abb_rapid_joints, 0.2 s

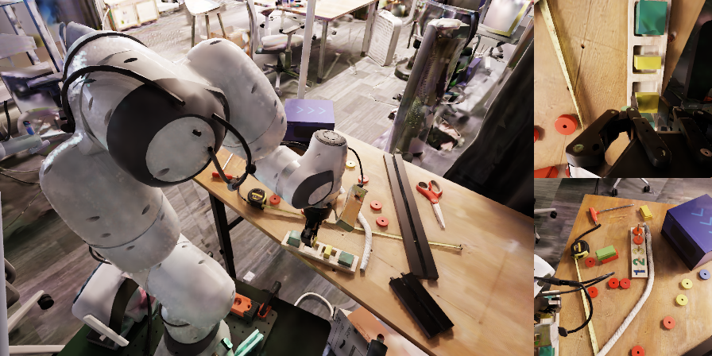R joints -10 -10 -13 -159 -3 147 -113, 345 -138 49, -3 1 -100, -100 -5 3, 29. Camera -183 -295 781, 64 36 -68, 48 -88 -1
MoveAbsJ [-9.9,-10.3,-12.9,-159.4,-3.3,147.2,-112.9], vmax, fine, tool0;
g_MoveTo 28.7;

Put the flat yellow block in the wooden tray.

MoveAbsJ [-10.3,-11.2,-13.0,-161.3,-4.5,150.0,-113.2], vmax, fine, tool0;
g_MoveTo 0.3;
